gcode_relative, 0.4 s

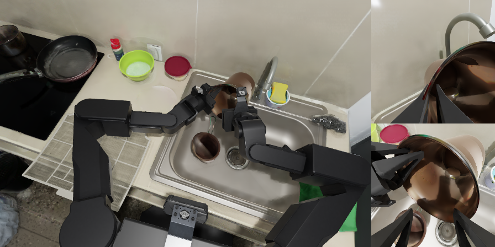R 575 -77 196, 70 26 -67, 35 -94 0, 56. L 664 -11 195, 81 -58 1, -57 -80 -16, 9. Base. Camera 151 -12 860, 45 11 -88, 24 -97 0

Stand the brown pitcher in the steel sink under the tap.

T1 G91 G1 X-11.5 Y-46.7 Z10.7 A-1.0 B0.1 C0.6 S75.7
T2 G91 G1 X0.0 Y0.0 Z0.0 A0.0 B-0.1 C0.0 S0.0
M100 (base) 0.0 0.0 0.1
